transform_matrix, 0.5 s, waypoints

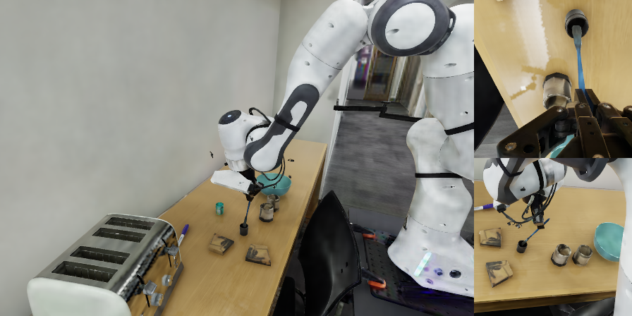R 526 -39 141, -7 -36 -93, 99 -14 -2, 7. Camera 240 706 607, 39 -85 -37, -90 -43 2
matrix: 0.124 0.990 -0.070 0.526 0.921 -0.141 -0.363 -0.039 -0.369 -0.020 -0.929 0.141; gripper: 0.007

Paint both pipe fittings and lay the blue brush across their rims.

matrix: 0.116 0.989 -0.090 0.520 0.925 -0.141 -0.354 -0.087 -0.362 -0.042 -0.931 0.174; gripper: 0.000
